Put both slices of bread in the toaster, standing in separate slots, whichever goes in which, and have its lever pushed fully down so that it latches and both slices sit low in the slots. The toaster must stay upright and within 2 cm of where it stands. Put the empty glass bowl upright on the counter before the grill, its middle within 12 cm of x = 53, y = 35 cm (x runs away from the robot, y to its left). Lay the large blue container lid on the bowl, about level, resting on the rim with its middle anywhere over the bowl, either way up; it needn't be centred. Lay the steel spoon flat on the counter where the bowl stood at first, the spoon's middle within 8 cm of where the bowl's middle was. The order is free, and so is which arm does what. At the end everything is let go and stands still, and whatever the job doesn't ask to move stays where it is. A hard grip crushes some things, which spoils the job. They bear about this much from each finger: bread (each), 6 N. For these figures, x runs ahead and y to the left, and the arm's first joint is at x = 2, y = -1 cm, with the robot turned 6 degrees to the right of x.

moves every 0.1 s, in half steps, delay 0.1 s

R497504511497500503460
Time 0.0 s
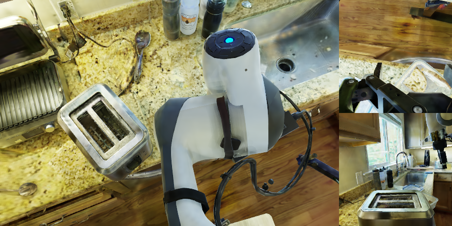C568 R546656292525596490412518456088e524567182

R491508523493498506460
R483518546489492515460
R472526569485486522466
R468530586486474528475
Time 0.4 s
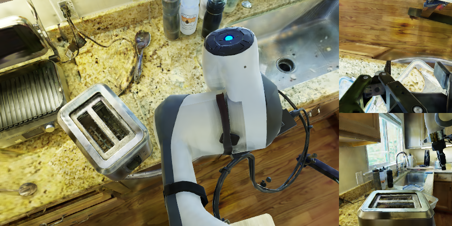C568 R545658294522597488413514453060e524567185

R469534597489466532485
R466538593495458530495
R464540585499454529500
R457540567506452525500
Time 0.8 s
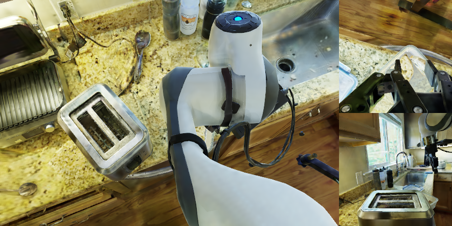C568 R540664304511598486421500439040e524566198

R451542552510450524500
R446542530515450519500
R441544511519450518500
R439546488524450513500
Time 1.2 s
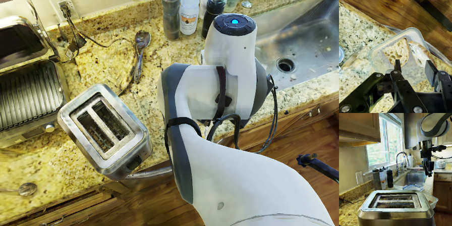C568 R534670312504600492438496421040e524567203

R439542472527450510500
R440538457532452504500
R442530449533454502500
R457518453527466499500
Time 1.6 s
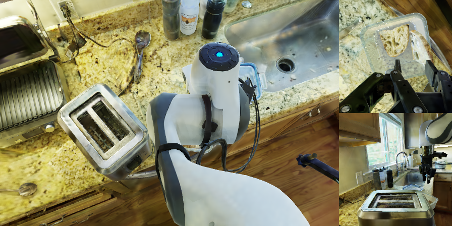C568 R525678311501600504459505409040e524566198

R464514455524474496500
R470510462521482493500
R474512469519484493500
R477512473516488492500
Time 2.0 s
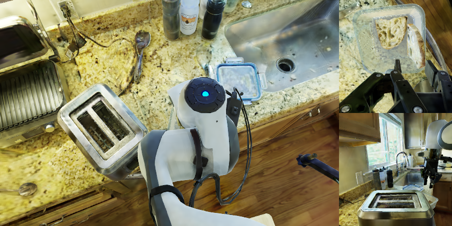C568 R519682305502599516473516405040e526567189

R482508478515492494500
R490502484511496495500
R495500487509500496500
R498500490509502496500
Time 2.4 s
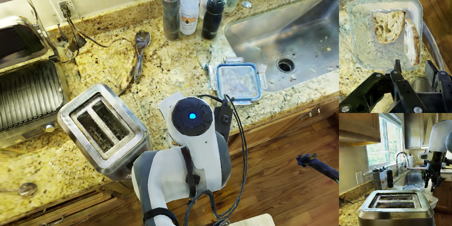C568 R516685302503598520477520405040e526567185

R496502491509502494500
R495504489511502493500
R498504490509502494500
R502500491507502496500
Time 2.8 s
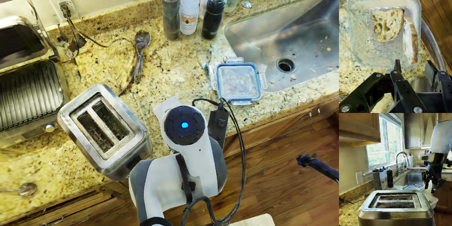C568 R514686301505597522477523405040e526567184

R507496494505502497500
R510492498505502497500
R510492499505502497500
R508492500506502499500
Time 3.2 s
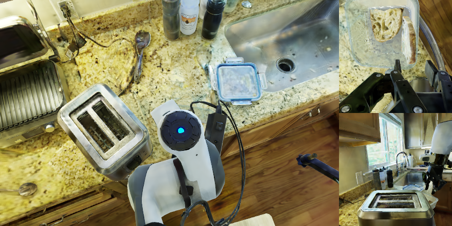C568 R514686300505597523478524405040e525567183

R508494500
R508494500
R504496499
hold
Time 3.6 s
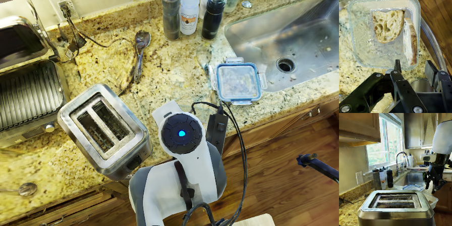C568 R515686300506597525477526406040e525568182

hold
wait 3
R500512502
R502522501
R503548503
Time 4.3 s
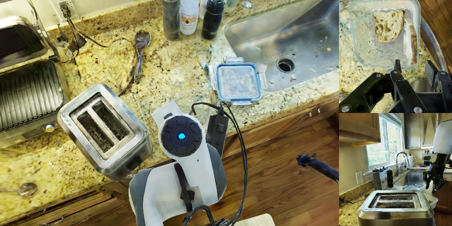C568 R514685300506596526477527406040e525568182

R504566507
R504562507
R505562511
R503556514
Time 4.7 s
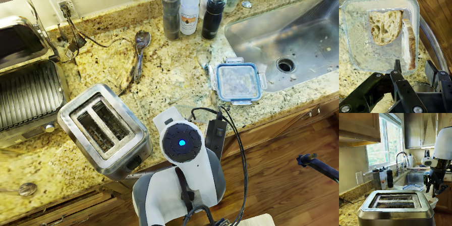C568 R515692300506596527477527407040e524567186

R503550514
R503546514
R503540512
R503534512
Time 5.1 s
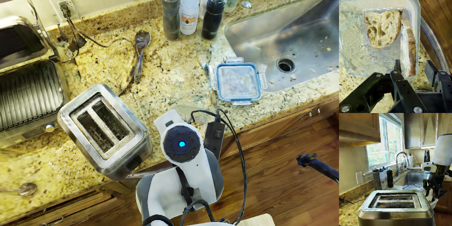C568 R515698301506596526477527406040e523566193

R503528512
R503526514
R503520514
R503520514
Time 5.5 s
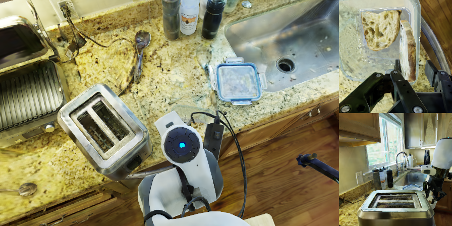C568 R515702301506596526477527406040e522566198

R503520514
R503516514
R503512514
R503508514
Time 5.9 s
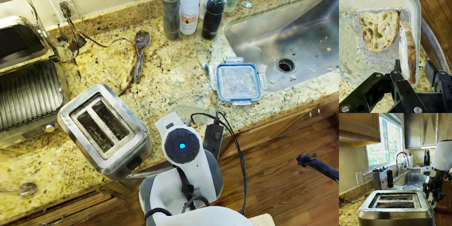C568 R515704301505596526477527406040e521566200

R503506514
R503504514498500499468
R502504510498500499468
R501502506498500499471
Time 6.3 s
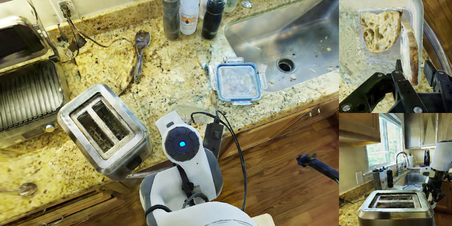C568 R516704302506596526477526406032e521566202

R500502502500500498481
R500500498500500498491
R499498496
R501498496
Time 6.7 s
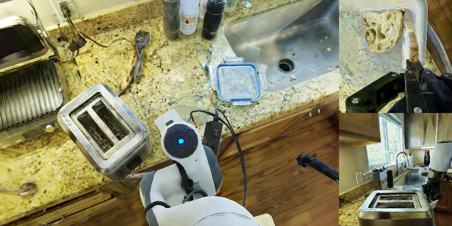C568 R515705303506596526477526406008e521567203

R501498496
R501498496
R501498496
R501498496
R501498496
R501498496
R501498496
R501498496
R501498498
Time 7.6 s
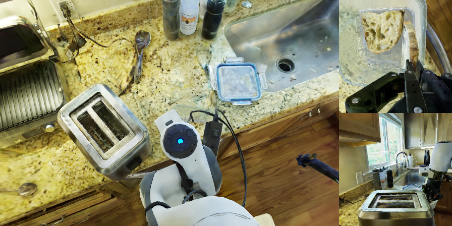C568 R515705303507596525477526406008e521567203

hold
hold
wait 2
R499490496
R499484494
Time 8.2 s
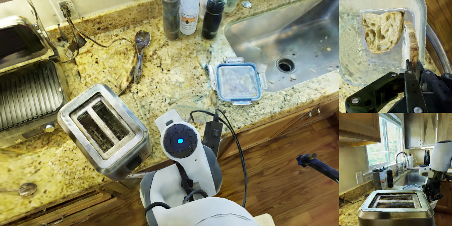C568 R516705303507597525477526406008e521566202

R497460488
R494440485499502502500
R490408484497506505500
R483382484498508507500
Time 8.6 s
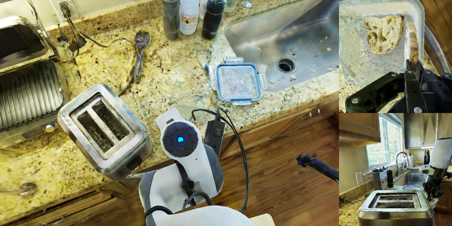C568 R517700302509597524476526406008e522566197

R479358491496512507500
R476344496494516510500
R462340505491520513500
R448344515491522513500
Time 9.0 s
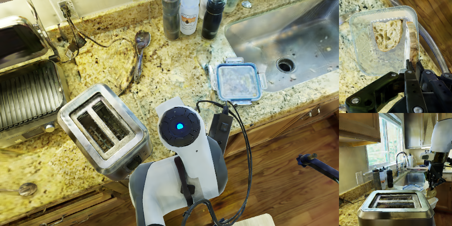C568 R518678300510597521467523409008e525568180

R423358530489524513500
R403374541487524514500
R379396551487524514500
R363416561485524514500
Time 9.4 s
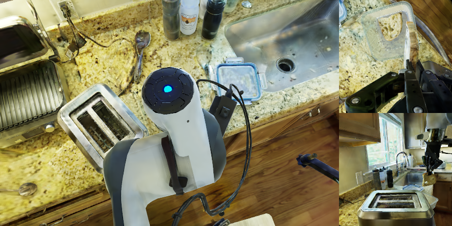C568 R511658301510598518456520413008e525569175

R362444558485522512500
R365466555485520512500
R372478549485518512500
R401490540486512512500
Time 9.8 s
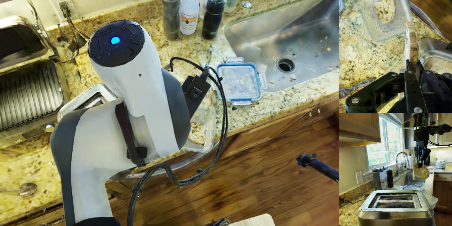C568 R493647307509599513444516419008e522567183

R401492531488510511500
R395494524488512511500
R381492518489514513500
R397494516488510511500
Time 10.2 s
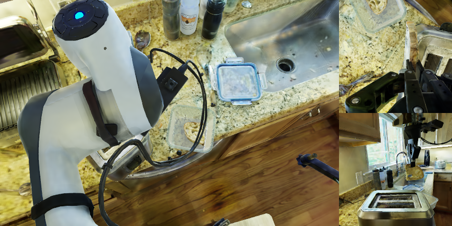C568 R482645309508599510438513422008e519566190

R394500512488510511500
R389506509489512513500
R382508507489514513500
R396510506488510511500
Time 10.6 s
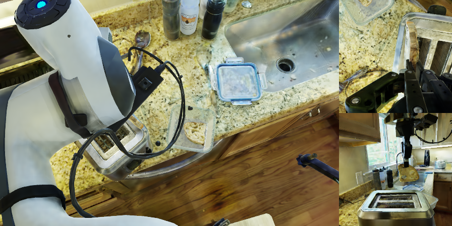C568 R471644309507599508433510426008e517566195

R404514506488510511500
R415518505488508511500
R421520506488508511500
R425518505490508511500
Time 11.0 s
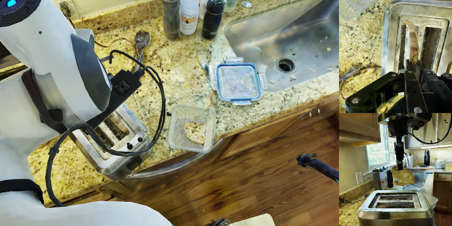C568 R462645308506600505429508430008e515566199

R431516505490506511500
R437514504490504511500
R443514504490504511500
R448516505492502510500
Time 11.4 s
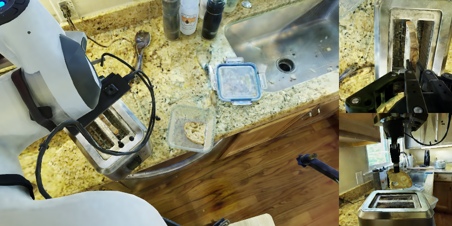C568 R458647308505600504427506432008e514567201

R448518505492502508500
R447518503492502510500
R448516505492502510500
R452514506492502510500
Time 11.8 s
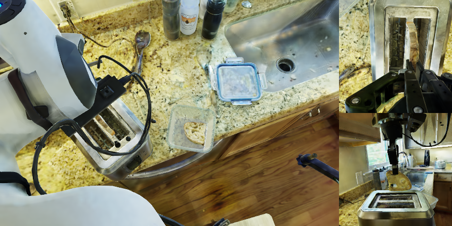C568 R456648307504600503425505434008e513567203

R457510509494500510500
R461508508494500510500
R461508508494498510500
R461508508494498510500
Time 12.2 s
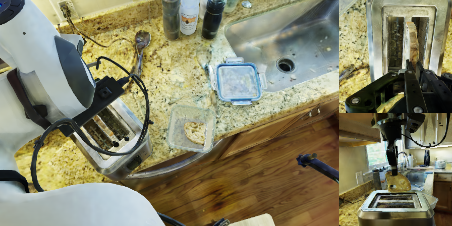C568 R455649308504600502425505434008e512567204

R461508508494498510500
R467508508496498507500
R480506509
R489504507
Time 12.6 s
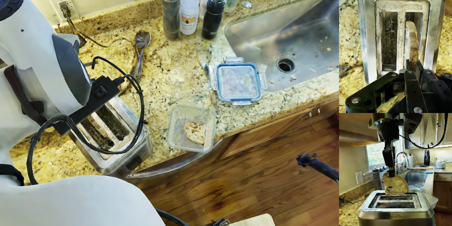C568 R451649308501600500425501434008e512567205

R499500504
hold
R504496499
R503498497
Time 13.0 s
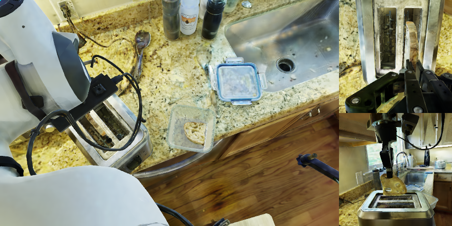C568 R450650309500600499425500434008e511567207

R503498497
R503498497
R503498497
R503498497
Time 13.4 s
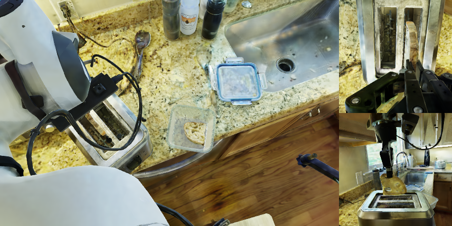C568 R450650309500600500425500434008e511567207

R503500495
R503500495
R503502495
R503504495
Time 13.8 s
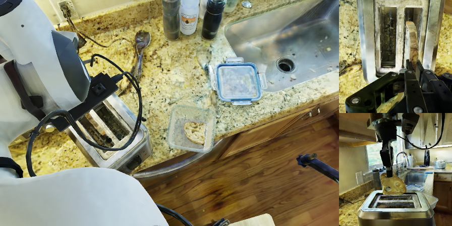C568 R450649309500600500425500433008e511567207

R503504497
R501504498
hold
hold
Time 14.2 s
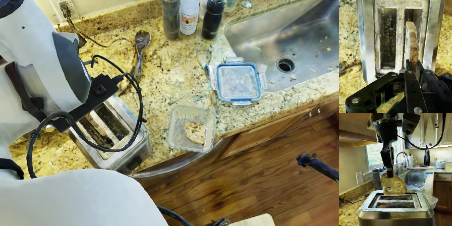C568 R450650308500600500425500433008e512567206

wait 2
R498502500
R498504499
R495510495
R492516492
R489524488
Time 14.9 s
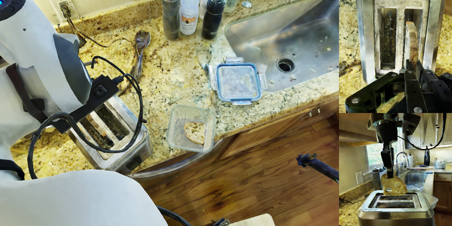C568 R450650308500600500425500433008e512567206

R486530487
R486544487
R489554488
R492568492
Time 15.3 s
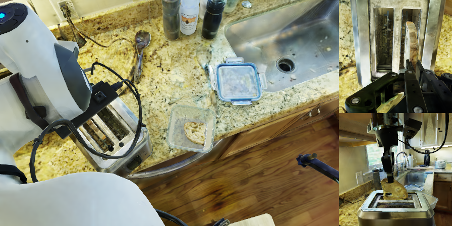C568 R449655307500600500426500432008e511567206

R493572496
R493562498
R492556500
R490548502
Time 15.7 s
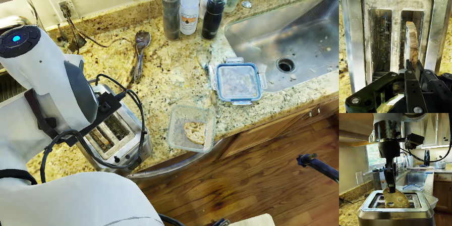C568 R449664306500600500427500432008e511567207

R490542502
R490536502
R490532502
R491528504
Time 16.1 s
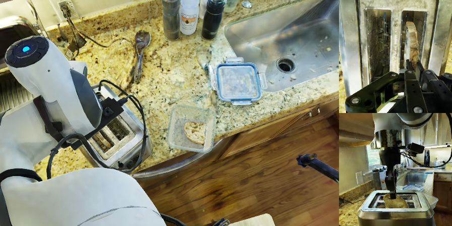C568 R449670305500600500426500432008e510568208

R491526504
R491524504
R493522504
R493520504
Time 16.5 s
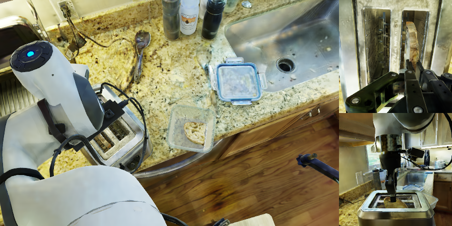C568 R449673306499600500426500432008e510568209

R493516504
R493512504
R491510504
R491508504
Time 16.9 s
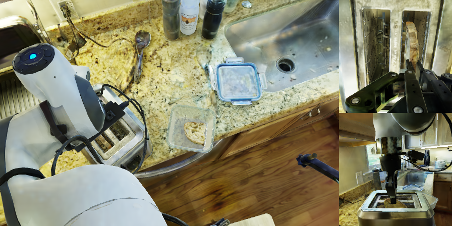C568 R449674305499600500426500433008e510568210

R493506504500504498520
R495504505500502498520
R498500507501500498516
R495502503500500498507
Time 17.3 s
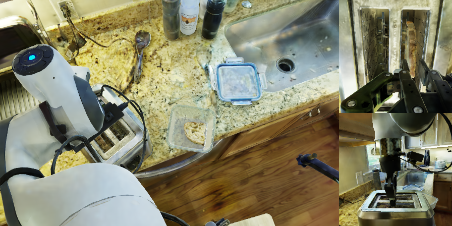C568 R449675306500600500425500434025e510568210

R491504498
R493504498
R493504498
R495504495
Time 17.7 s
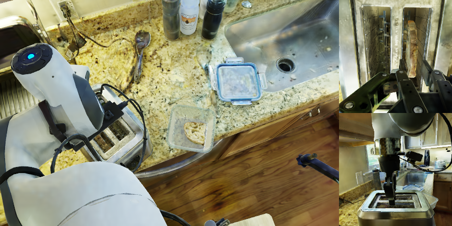C568 R449674307500600501425501434028e509568211

R495504495
R497504495
R497504495
R496504493
R496504493
R498504492
R498504492
R498504492
R498504492
R498504492
R498504492
R498504492
R498504492
R498504492
R498504492
R498504492
R498490492
R499478494
R514456499494498500540
R530436505491494498540
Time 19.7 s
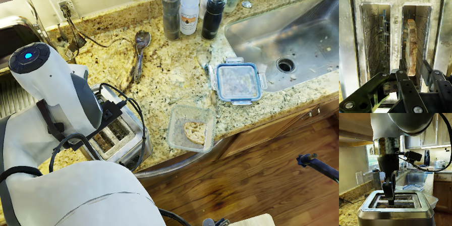C568 R448674307501600501425501433029e509568211

R560434518489490499540
R586440530487486499540
R597452531488486501538
R603470534488484501529
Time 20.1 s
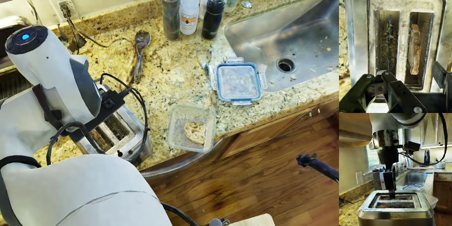C568 R455667309504600496428500430068e510568212

R603482532488480501520
R605492531486478501511
R581492525488482503500
R583496526490482502500
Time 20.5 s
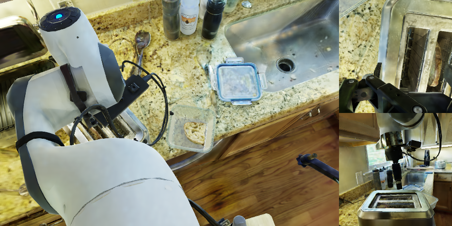C568 R466667313505600491433497426088e511568213

R587498527490482502500
R600500530490480502500
R585494526492484502500
R591496525494482501500
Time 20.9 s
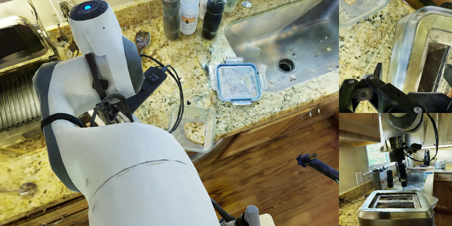C568 R476669316505599487439493421088e512569216

R595498524494480501500
R607502523494478501500
R591498518496482501500
R597502515497482503500
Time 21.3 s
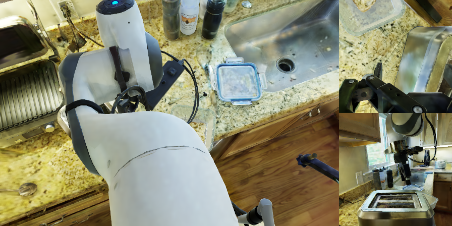C568 R487671319505599485445490417088e513570219

R598504512499480502500
R610508511500478502500
R593504508500482502500
R594512503503482503500
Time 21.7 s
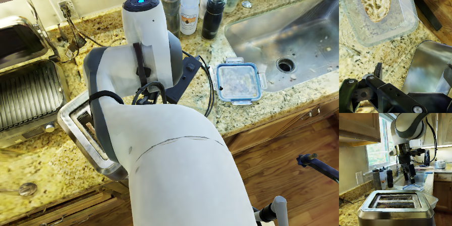C568 R498674321506598483451488414088e515570220

R596518496505480505500
R606526494507478504500
R591518492507482504500
R589522486509480504500
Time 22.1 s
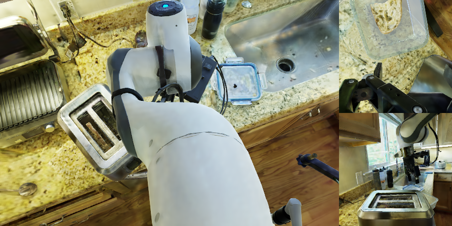C568 R509678322505598483458487410088e516570221

R590528481512478505500
R597534476514476505500
R582522473512482505500
R577528470512482505500
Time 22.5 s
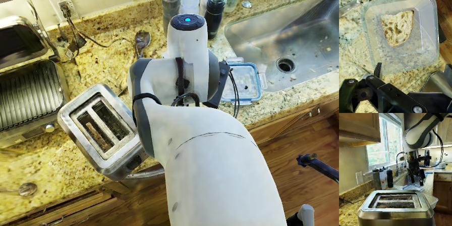C568 R519685322504599486465489407088e518570221

R569536472514480507500
R569546472516478506500
R557534473514484505500
R546532476512486505500
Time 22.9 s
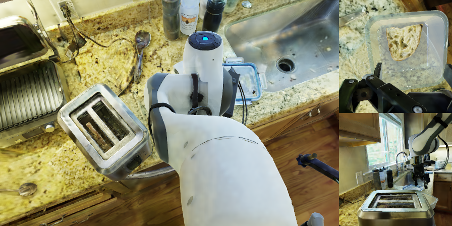C568 R526692320504599491473492404088e519570221

R535528483512486505500
R530528486512486505500
R528528489512488505500
R528526489510492506500
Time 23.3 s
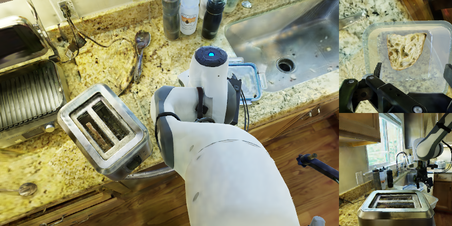C568 R529698318503600494478495403088e520570221

R527518491510494506500
R525514492508494506500
R521510495508494506500
R519510495508494506500
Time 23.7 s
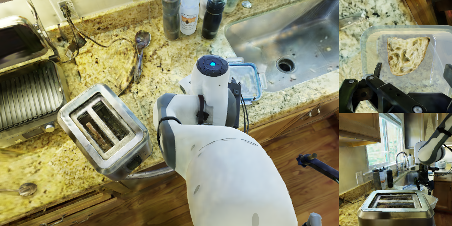C568 R530703318503600496481497402088e520571222

R519510495510496506500
R521506495508496506500
R521500493508498506500
R521496493505498505500
